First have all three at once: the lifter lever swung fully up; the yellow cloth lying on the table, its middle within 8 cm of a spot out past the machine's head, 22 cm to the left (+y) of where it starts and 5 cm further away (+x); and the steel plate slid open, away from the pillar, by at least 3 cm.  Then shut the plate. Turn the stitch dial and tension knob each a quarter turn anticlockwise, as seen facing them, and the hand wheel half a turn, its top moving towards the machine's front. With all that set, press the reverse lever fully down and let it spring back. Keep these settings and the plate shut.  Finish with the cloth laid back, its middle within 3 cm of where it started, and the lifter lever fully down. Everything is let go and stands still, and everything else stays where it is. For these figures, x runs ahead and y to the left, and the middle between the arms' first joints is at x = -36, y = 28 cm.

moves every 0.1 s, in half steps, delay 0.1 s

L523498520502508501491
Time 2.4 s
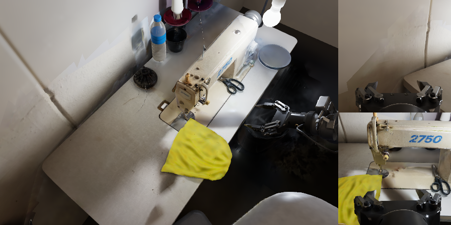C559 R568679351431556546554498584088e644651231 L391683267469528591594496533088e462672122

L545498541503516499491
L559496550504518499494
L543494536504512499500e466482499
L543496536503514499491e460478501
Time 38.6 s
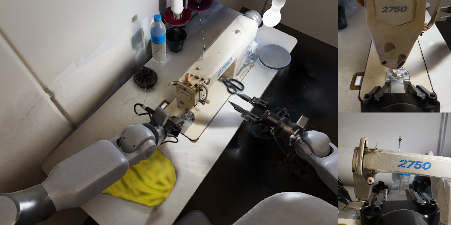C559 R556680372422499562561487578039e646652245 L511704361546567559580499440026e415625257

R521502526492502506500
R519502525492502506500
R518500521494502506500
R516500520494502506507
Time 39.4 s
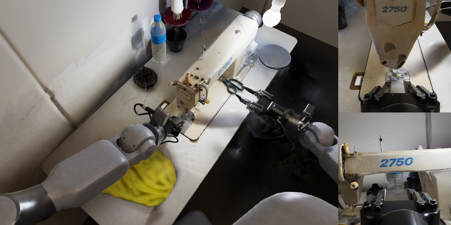C559 R563680381422499563563503578046e647652251 L511704361546567559580499440026e415625257

R523502527489502507500
R514502520494502504500
R516500520494502504500
R518502521491500508500
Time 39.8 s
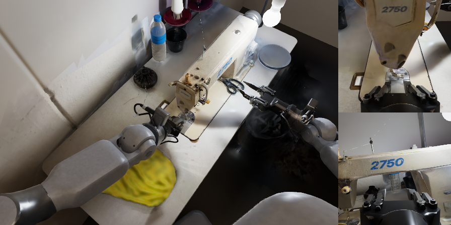C559 R566680385423499563563510577046e647652254 L511704361546567559580499440026e415625257

R521502526491502508500
R521502526491502508500
R519502524491500508500
R521502526491502508500
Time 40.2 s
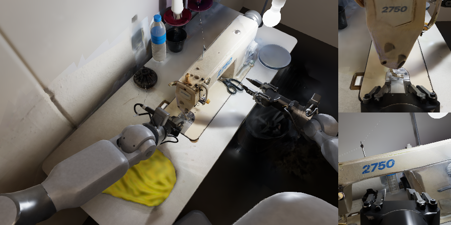C559 R570680389423499564562519576046e646653257 L511704361546567559580499440026e415625257

R516504520492502506500
R515504518492500506506
R517502523491500508506
R521502526491502508505
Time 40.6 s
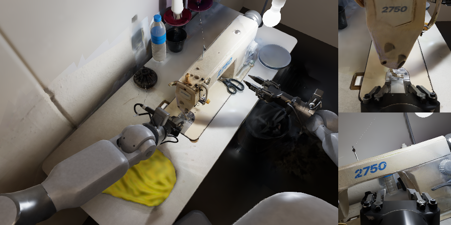C559 R573680394423499564561527574049e646653261 L511704361546567559580499440026e415625257

R521504524491502508500e495508513
R521504524489502507500
R521502526489502507500
R514500520494500504500
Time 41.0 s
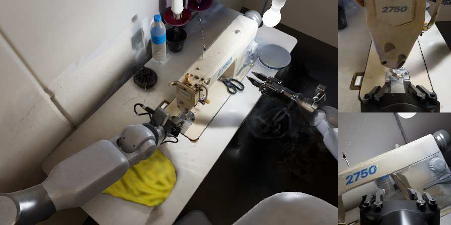C559 R576680398424499565560536572052e646653264 L511704361546567559580499440026e415625257

R517502519494502504500
R520502522491502508500
R519502525491500508500
R521502526491502508500
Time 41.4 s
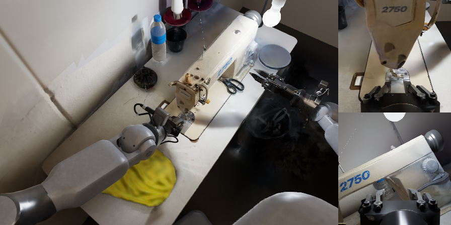C559 R579680402424499565558542569052e645653267 L511704361546567559580499440026e415625257

R521504524489502507500
R519504524489500507500
R516500520494502506500
R518502521494502506506
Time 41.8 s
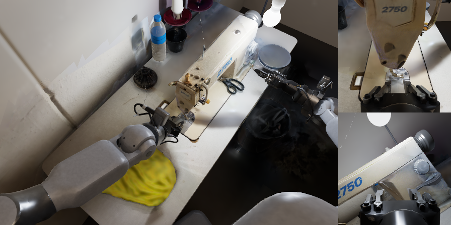C559 R583680407424499565556550566052e644652272 L511704361546567559580499440026e415625257

R518504521491500508506
R521502526491502508505
R521504524489502507500
R521504524489502507500
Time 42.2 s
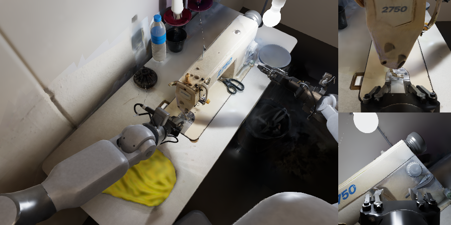C559 R586680411424499566554557563057e644652276 L511704361546567559580499440026e415625257

R521500524492502506500
R517502519494500504500
R516502520492500506500
R519504524491502508500
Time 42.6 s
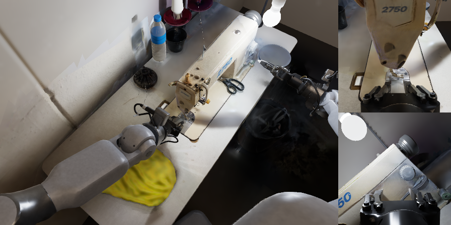C559 R590680415425499566551563559058e643651280 L511704361546567559580499440026e415625257

R521502526491502508500
R521504524489502507500
R521500526491502508500
R519502524491502508500
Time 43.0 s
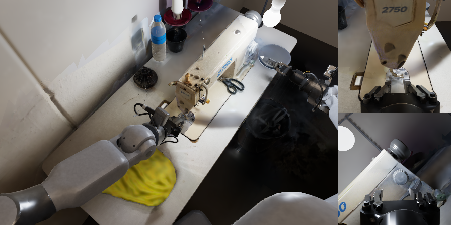C559 R593680420425500566547570554058e641649285 L511704361546567559580499440026e415625257

R517502519492502504500
R504500520495500502500
R492500523
R490500522497500501500
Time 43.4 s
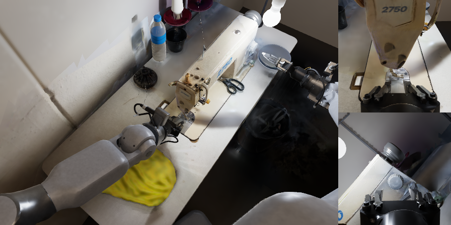C559 R594680425425500566545573551058e639649290 L511704361546567559580499440026e415625257

R492500518497502503500
R492500518
R490500516
R495502513497500501500
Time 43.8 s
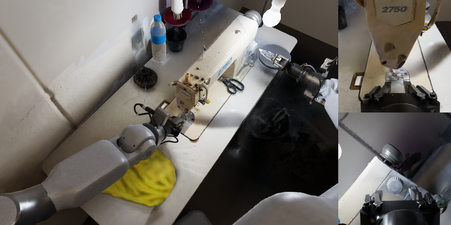C559 R592679428426500567544575550058e638650293 L511704361546567559580499440026e415625257

R494504511
R493504508
R491504508
R492504506
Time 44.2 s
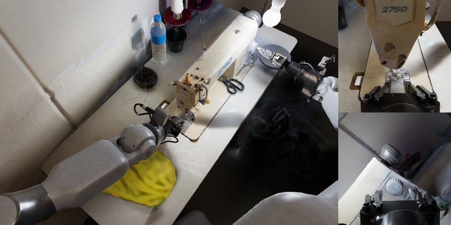C559 R590679430425500567544575549058e636651295 L511704361546567559580499440026e415625257

R494502506
R494504506
R494504506
R496504505e497492508
